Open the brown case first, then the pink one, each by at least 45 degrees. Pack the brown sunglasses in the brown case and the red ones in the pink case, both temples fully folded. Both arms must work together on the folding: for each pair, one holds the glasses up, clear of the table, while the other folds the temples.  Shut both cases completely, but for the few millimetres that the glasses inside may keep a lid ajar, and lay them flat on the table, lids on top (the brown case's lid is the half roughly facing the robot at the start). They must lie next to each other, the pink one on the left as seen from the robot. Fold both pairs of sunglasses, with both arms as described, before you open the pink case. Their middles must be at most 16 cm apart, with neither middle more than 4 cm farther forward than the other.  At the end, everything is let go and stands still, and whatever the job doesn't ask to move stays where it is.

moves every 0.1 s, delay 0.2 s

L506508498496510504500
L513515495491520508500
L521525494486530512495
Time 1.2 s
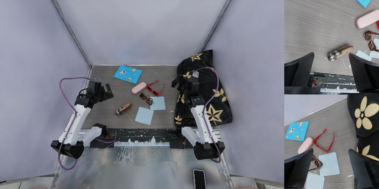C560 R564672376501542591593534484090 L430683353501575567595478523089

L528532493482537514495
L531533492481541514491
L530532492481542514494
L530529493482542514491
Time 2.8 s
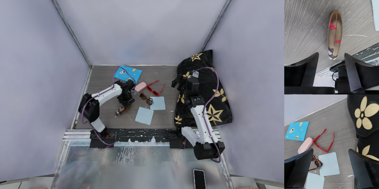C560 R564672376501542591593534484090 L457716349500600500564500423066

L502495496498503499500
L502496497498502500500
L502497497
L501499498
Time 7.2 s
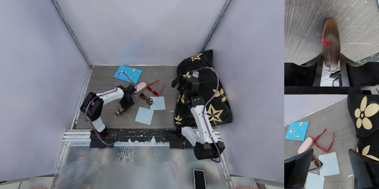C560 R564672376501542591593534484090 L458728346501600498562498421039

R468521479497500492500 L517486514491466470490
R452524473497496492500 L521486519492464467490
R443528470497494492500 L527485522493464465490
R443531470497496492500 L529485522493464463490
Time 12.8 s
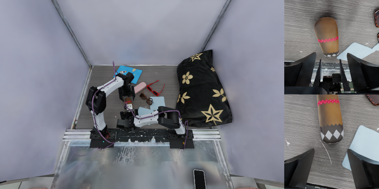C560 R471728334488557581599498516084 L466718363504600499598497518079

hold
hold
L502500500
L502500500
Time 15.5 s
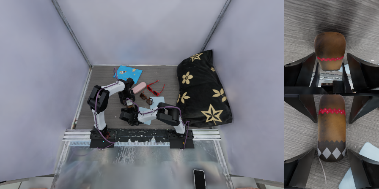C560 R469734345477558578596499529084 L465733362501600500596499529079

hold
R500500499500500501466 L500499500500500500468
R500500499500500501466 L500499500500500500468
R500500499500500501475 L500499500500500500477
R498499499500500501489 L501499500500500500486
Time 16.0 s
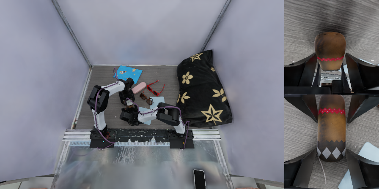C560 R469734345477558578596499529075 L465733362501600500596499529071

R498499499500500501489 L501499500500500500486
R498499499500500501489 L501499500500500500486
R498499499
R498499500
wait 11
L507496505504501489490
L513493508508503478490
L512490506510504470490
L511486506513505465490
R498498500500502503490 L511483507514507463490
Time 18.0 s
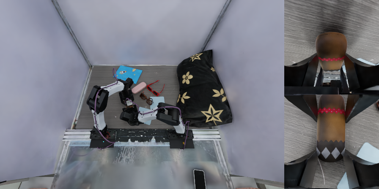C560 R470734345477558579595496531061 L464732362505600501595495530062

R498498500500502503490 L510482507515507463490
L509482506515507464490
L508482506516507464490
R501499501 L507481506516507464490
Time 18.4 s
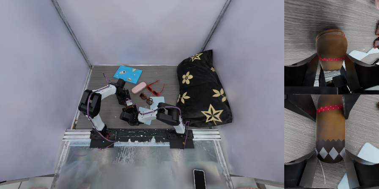C560 R469734344476558578595498531062 L463730362533594509589466530063

R501499501 L505481505517507464490
R501499501 L504481505518507464490
R501499501 L502481505520507465490
R501499501 L500484504520507466490
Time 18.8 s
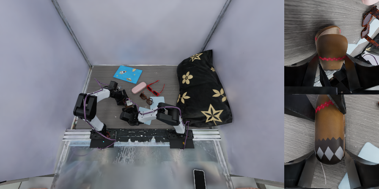C560 R469734344476558578595499530065 L462728361558580516575440527064

R502499501 L498486504520506468490
R505500501500502499523 L496493501517504473490
R508501502500503497523 L494501498513503478486
R512499489500502496520 L495503498510503485486
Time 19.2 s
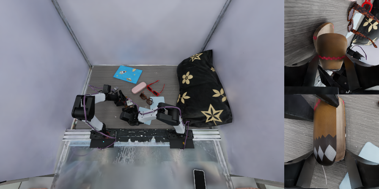C560 R469734344476557578596501529069 L460725361578558523554419522062

R516497476501500492500 L499501497508504490486
R514489467502497492500 L502499497507504494490
R511480460501494493500 L502499496507504496490
R510480472501494494500 L501501495505503497490
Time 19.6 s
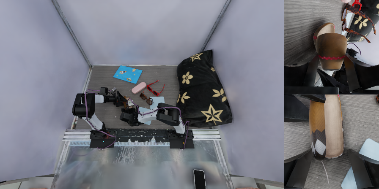C560 R469734342478557579597504524089 L458726362585546527543411518062

R511483487502496495500 L501502494504503498490
R512490498503498493500 L501502494503502498490
R513496500503498492500 L500502495502502499490
R513497501503498491500 L500502497
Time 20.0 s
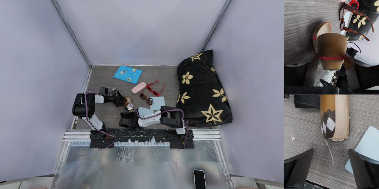C560 R469730333474557578596506527089 L459725362586544527541410514062

R512496501503497492500 L500502499
R510496501502497493500
R507496500502497494500
R506498500502498495500
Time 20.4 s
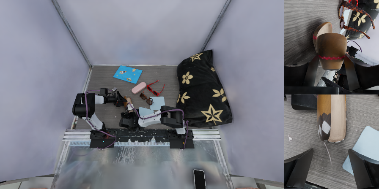C560 R470730334476557578596504526089 L459726361587542526540409512062

R504502500501498496500
R502503499
R501503499
R500503499
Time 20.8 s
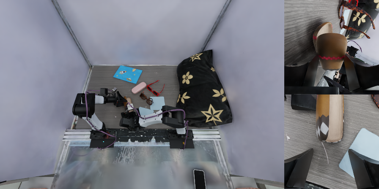C560 R472729334477557579596499528089 L459726361587542526540409512062

R500502499
R498501499
R498501499
R498501499
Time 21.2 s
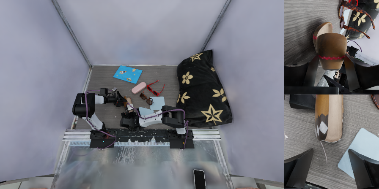C560 R472729334478557579596498529089 L459726361587542526540409512062

R498501499
R498501499
R498501499
R498501499
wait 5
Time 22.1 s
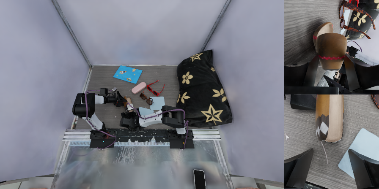C560 R472729334477557579596498529089 L459726361587542526540409512062

hold
hold
hold
R504492499501491502500 L500500498500501499514
R507483498502482504500 L500500497500501499510
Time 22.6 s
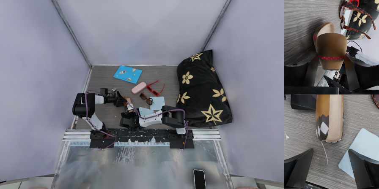C560 R472729334477557579596498529089 L459726361587543526541410512062

R530478501504474504487 L497500496500501499509
R541469507505469506487 L494499495
R553474517506468505475 L491500492499502499500
R558483524506468503484 L489499489498502499500
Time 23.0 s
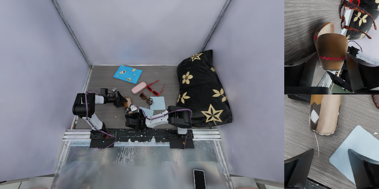C560 R478730332469558576592497540086 L459726361587543526541410512072

R557491527506470502477 L487494485497503498500
R556494527506471502487 L486489483497504497500
R551489530507477503487 L481474496502501494500
R548483532508481504495 L476460510508497492500
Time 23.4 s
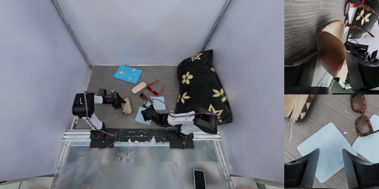C560 R505727340450556567580500560055 L455728358586545524543411515072

R538482528508487504500 L477443511514490486500
R532486523506490502500 L480431506519485482500
R515495508503490499500 L489428500520485480500
R502500499501489499500 L495430499519487480500
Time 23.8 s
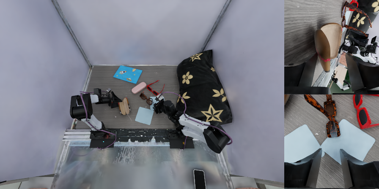C560 R525722354446548569579500562047 L447722359585542532539409515072

R495500495501490499500 L499434507518490482500
R494498496501492500500 L499438511516491483500
R496498497501494500500 L500439516515490484500
R497498499501496500500 L500439518515489485500
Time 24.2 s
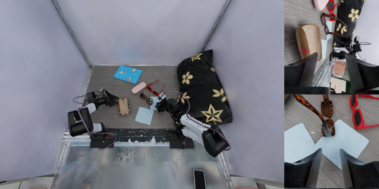C560 R527721355442548566575500566047 L444707359582523552524403506072

R498498500501497500500 L505439521515489485500
R499498501 L509438524516488486500
R500498502 L517446520514493488500
R500498502 L520456516511495490500
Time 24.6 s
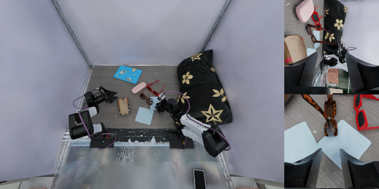C560 R526722354440548564572499569047 L444694364577507563510401498072

R500498502 L513469511508496493500
R500498502 L505476509507496495500
R500498502 L499481507506496497500
R500498502 L498484506506497498500
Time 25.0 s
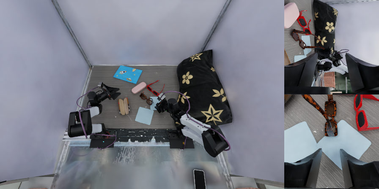C560 R526721354439548564572499569047 L450687367577498564503400493072

L499485504506498499500
R500498501 L500486503506499499500
L500487503505499499500
L500490502504500500500
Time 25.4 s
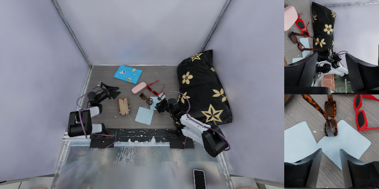C560 R526721354439548564572499569047 L450685368575495566501400491072

L501493502
L501497500
hold
hold
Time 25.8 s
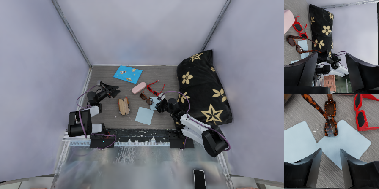C560 R526721354439548564572499569047 L450682369574492567501401487072

hold
hold
hold
hold
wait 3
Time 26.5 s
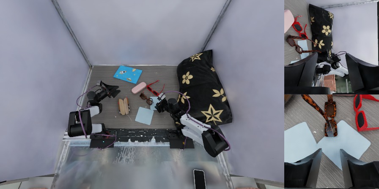C560 R526721354439548564572499569047 L450681369574492566501401487072

hold
hold
hold
hold
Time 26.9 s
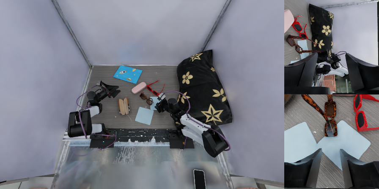C560 R526721354439547564572499569047 L450681369574492566501401487072

hold
R490500512502499500500
R480500523505498501500
R474504529505497501500
R473506528505497501500
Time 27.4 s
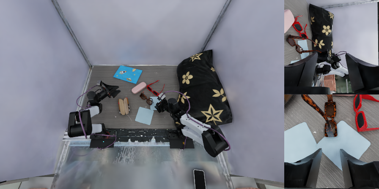C560 R526721355439548564572499569047 L450682369574492566501401487072

R475505521505497501500
R475501519505497502500
R482500512505497502500
R488499506504498501500
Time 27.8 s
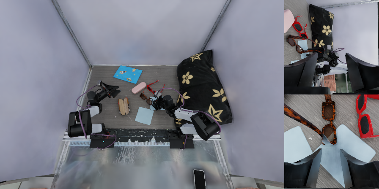C560 R521727362440551562572499570047 L450682369574492566501401487072

R493496502504498502500
R493495501503498501500
R494497500503498501500
R495498500
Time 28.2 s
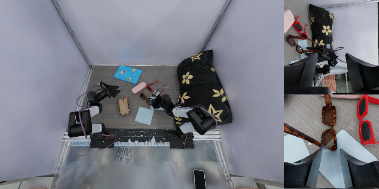C560 R518728364440550562571499570047 L450682369574492566501401487072

R496499499
R497500499
R499502498
R501503498
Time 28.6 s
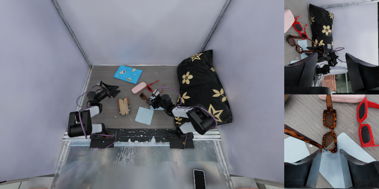C560 R517726364438548563570498571047 L450682369574492566501401487072

R502503498
R502503498
R502503498
R502503498
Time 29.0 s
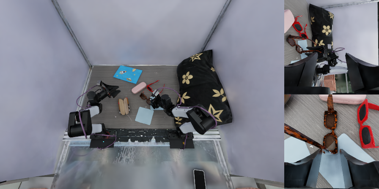C560 R516726364438547562570498572047 L450682369574492566501401487072

R502503498
R502503498
R502503498
R502503498
R501503499
R501502499
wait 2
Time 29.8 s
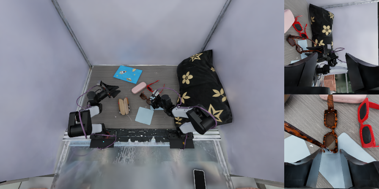C560 R517727364438548562570497572047 L450682369574492567501401487072

hold
R500501500499500500461
R500501500499500500461
R500501500499500500472
R500500500499500500490
R500500500499500500490
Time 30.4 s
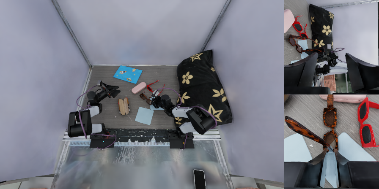C560 R517727364438548562570497571018 L450682369574492567501401487072

R500500500499500500490
hold
hold
hold
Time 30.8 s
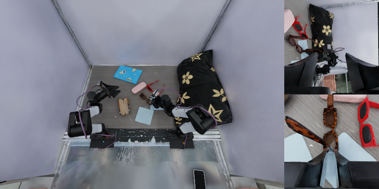C560 R517727364438548562570497571018 L450682369574492567501401487072

hold
hold
R499498501
R498498501
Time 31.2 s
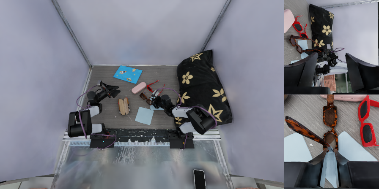C560 R517728364438549562570498571018 L450682369574492567501401487072

R498498501
R498498501
R499498501
R499498501
R499498501
R499498501
R499498501
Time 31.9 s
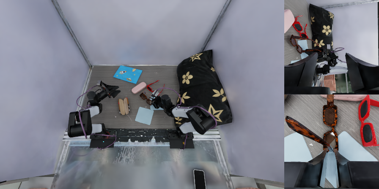C560 R517728364439549562570498572018 L450682369574492567501401487072

R499498501
hold
hold
hold
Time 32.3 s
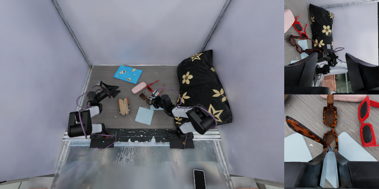C560 R517727364438549562570498572018 L450682369574492567501401487072

hold
R495493492493500505490
R491486484485499509490
R480466483478499519490
R471448485475499528490
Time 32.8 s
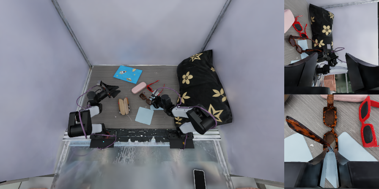C560 R516727363437549560569500572018 L450682369574492567501401487072

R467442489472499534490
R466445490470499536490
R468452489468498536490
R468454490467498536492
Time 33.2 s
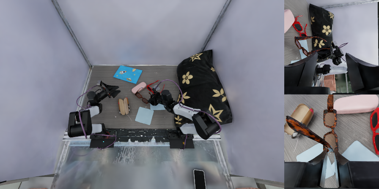C560 R509714362427544552566525571017 L450682369574492567501401487072

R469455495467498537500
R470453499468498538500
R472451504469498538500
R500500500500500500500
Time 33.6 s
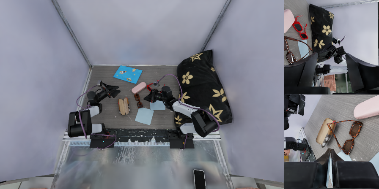C560 R499701360413530539549569554004 L450682369574492566501401487072

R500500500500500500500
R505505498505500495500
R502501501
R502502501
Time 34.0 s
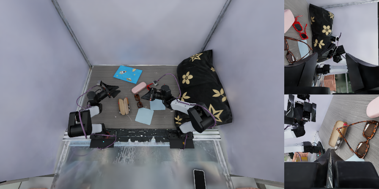C560 R495698360409524535539581544004 L450682369574492566501401487072

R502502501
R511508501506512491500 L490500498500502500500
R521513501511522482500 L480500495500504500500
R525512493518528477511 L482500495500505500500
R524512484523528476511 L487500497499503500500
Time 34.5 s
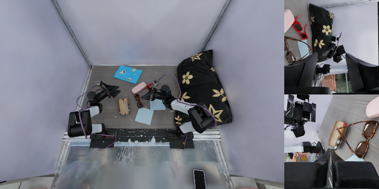C560 R495698360410525535539581544004 L450682369574492566501401487072

R522523485522528476518 L498499497499504500500
R523534492520530475511 L499498498
R522543499518532475516 L499497500
R522543501519532476509 L498497501
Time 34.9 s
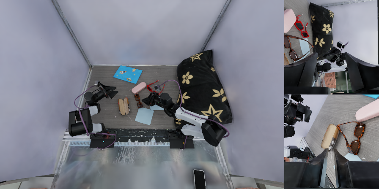C560 R497695353422527556558564550017 L445682367576492565501401487072

R520543500520532476515 L499497502
R519542499520532476510 L498497503
R514540495521529476512 L498497503
R511537491521526476506 L498499503
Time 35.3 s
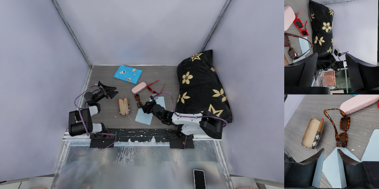C560 R498711346444534575582536545037 L446682367577492563501401487072

R506525491519521481500 L498500502
R498511492518516487500 L499501501
R500495500514513495500 L499502501
R505491504510511499500
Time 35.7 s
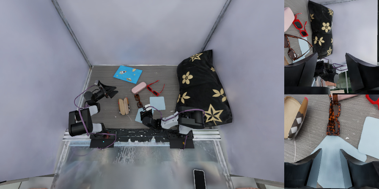C560 R497727340464534587593505537046 L446681367577492563501401486072

R511491506507509500500
R511492505506508500500
R509493504505506500500
R508494503504505500500
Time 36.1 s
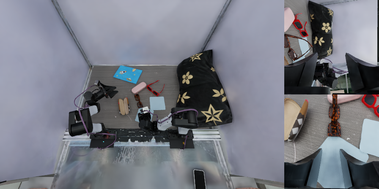C560 R495726339469529590595500533046 L446681367577492563501401486072

R507496502503504500500
R505497501503503499500
R504499501
R503500500
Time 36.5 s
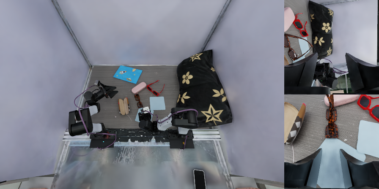C560 R496725340472527592596500529046 L446681367577492563501401487072

R502501500
R501502500
R501503500
R501503500
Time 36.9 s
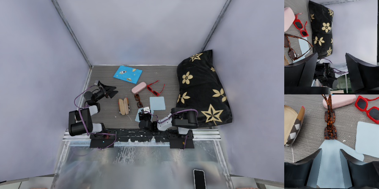C560 R497724340474524593596500527046 L445681367577492563501401487072

R501503499
R501503499
R501503499
R501503500
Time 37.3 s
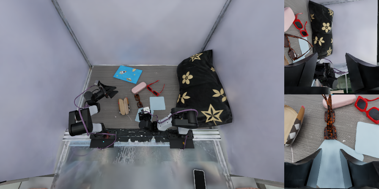C560 R497724340474524593596499527046 L445681367577492563501401487072

R501503499
R501503499
R500502499
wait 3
R496506506492496496500
R493511513485492492500
R489503525483493494500
R483487536485497500500
R480483531490497504500
R481487525494497503500
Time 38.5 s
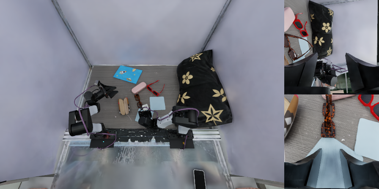C560 R497728345474537589595495530046 L445681367577492563501401487072

R488496519496497501500
R491501519498499500500
R492500516
R492497512
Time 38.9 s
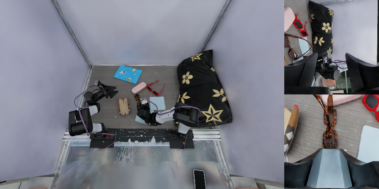C560 R494727352472543586595499531046 L445681367577492563501401487072

R490490508501499504500
R489486508501500505500
R490486509501500505500
R490486509502501505500
